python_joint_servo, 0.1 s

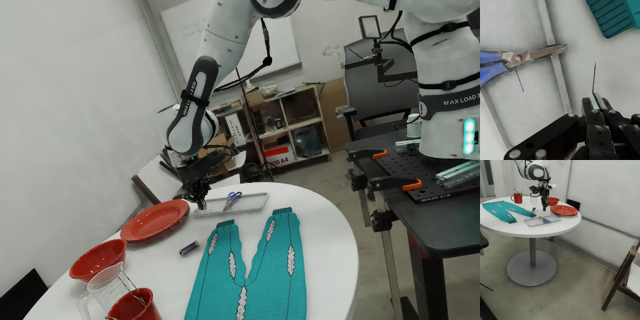R joints -6 54 -5 -87 4 144 15, 697 -124 55, 3 -2 -100, 46 89 0, 1. Camera 346 679 439, 21 -93 -30, -95 -11 -30
arm.servo_j([-0.099, 0.949, -0.091, -1.516, 0.076, 2.514, 0.270])
arm.gripper.move(0.001)

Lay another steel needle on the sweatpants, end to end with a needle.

arm.servo_j([-0.012, 0.853, -0.125, -1.658, 0.114, 2.548, 0.459])
arm.gripper.move(0.000)
